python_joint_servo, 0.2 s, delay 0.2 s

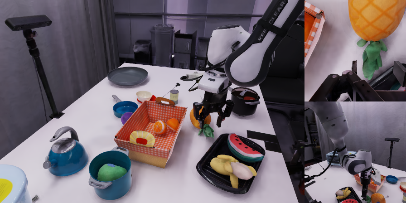R joints -16 27 0 -134 1 161 -133, 488 -134 64, 0 1 -100, -89 -45 0, 62. Camera 503 503 511, 27 -82 -50, -95 -31 0
arm.servo_j([-0.273, 0.466, 0.006, -2.340, 0.023, 2.813, -2.323])
arm.gripper.move(0.062)

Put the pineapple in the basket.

arm.servo_j([-0.251, 0.534, -0.013, -2.318, 0.017, 2.857, -2.284])
